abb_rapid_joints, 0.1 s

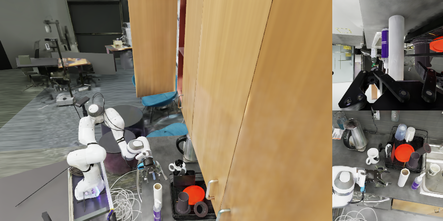R joints -102 -57 85 -154 -33 157 114, 368 -321 148, -11 -92 -37, 99 -12 1, 76. Camera 81 -1112 1205, 37 77 -51, 90 -43 0
MoveAbsJ [-101.6,-56.5,84.6,-154.4,-33.4,157.3,114.0], vmax, fine, tool0;
g_MoveTo 76.2;

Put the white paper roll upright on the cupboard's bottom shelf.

MoveAbsJ [-103.3,-56.9,87.7,-154.6,-34.0,159.7,115.8], vmax, fine, tool0;
g_MoveTo 75.7;
